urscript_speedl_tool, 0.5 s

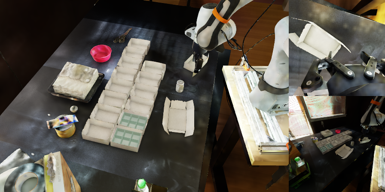R 269 854 938, -2 100 -1, -5 -1 -100, 87. Camera 916, 0 76 65, 100 0 0

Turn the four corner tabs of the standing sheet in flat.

speedl(in_tool([0.000, -0.001, 0.067, 0.00, -0.01, -0.03]), a=5)
rq_move(7)
